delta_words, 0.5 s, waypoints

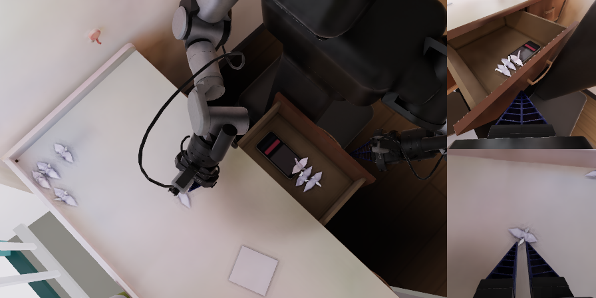R -101 1207 156, -34 81 -48, -81 0 58, 19. L 388 1301 268, -79 61 -2, -2 0 100, 0. Camera 1250, 0 98 21, 100 0 0

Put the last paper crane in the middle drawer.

R down 6 near 3 tipaway 0 open 1 L right 0
